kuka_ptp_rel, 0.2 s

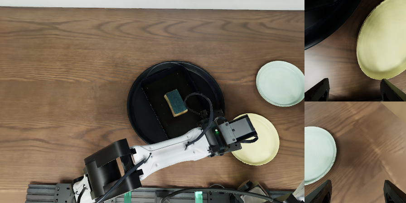R joints -53 67 42 -17 -11 -8, 237 -503 180, 59 -46 -66, -62 -78 -1, 55. L joints -69 115 89 -41 3 -83, 170 -195 104, 10 -37 -92, 23 -89 39, 54. Camera 31 22 915, 32 2 -95, 3 -100 -1

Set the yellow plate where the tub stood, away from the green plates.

R: PTP_REL {A1 0.04, A2 -0.25, A3 -0.27, A4 0.10, A5 0.04, A6 0.13}
R: GRIP(54.6)
L: PTP_REL {A1 -0.03, A2 -0.14, A3 -0.13, A4 0.06, A5 -0.02, A6 -0.04}
L: GRIP(54.5)
